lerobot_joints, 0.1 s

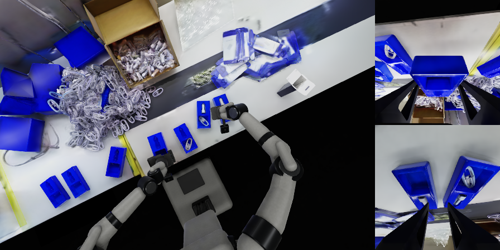R joints -52 55 -62 -74 -69 -45 -31, 468 -341 84, 20 -6 -98, 24 97 -1, 39. L joints -64 40 -88 -112 -64 -11 -57, 389 37 115, 39 -2 -92, 8 100 1, 79. Camera 380 -109 1079, 10 -5 -99, -44 -90 0
{"right_j1.pos": -52.5, "right_j2.pos": 54.6, "right_j3.pos": -62.0, "right_j4.pos": -73.9, "right_j5.pos": -69.2, "right_j6.pos": -45.5, "right_j7.pos": -30.9, "right_grip.pos": 43, "left_j1.pos": -64.1, "left_j2.pos": 40.4, "left_j3.pos": -88.5, "left_j4.pos": -112.1, "left_j5.pos": -63.8, "left_j6.pos": -10.9, "left_j7.pos": -57.3, "left_grip.pos": 88}

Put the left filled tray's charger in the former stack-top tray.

{"right_j1.pos": -51.4, "right_j2.pos": 53.1, "right_j3.pos": -59.3, "right_j4.pos": -69.8, "right_j5.pos": -78.5, "right_j6.pos": -48.3, "right_j7.pos": -22.4, "right_grip.pos": 44, "left_j1.pos": -60.4, "left_j2.pos": 36.1, "left_j3.pos": -89.0, "left_j4.pos": -109.5, "left_j5.pos": -64.8, "left_j6.pos": -6.8, "left_j7.pos": -60.1, "left_grip.pos": 83}
